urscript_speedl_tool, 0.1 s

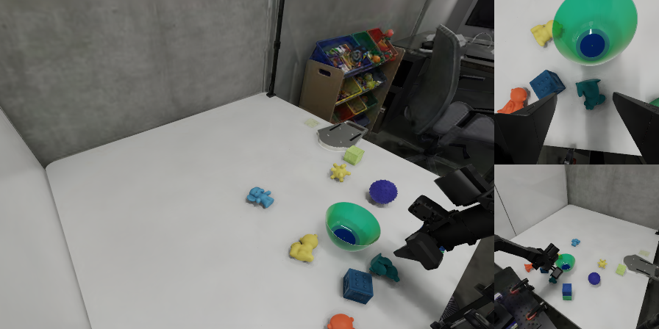R 390 510 308, -40 89 20, 77 21 60, 69. Camera 644, 2 65 76, 100 -3 0

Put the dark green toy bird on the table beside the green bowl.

halt
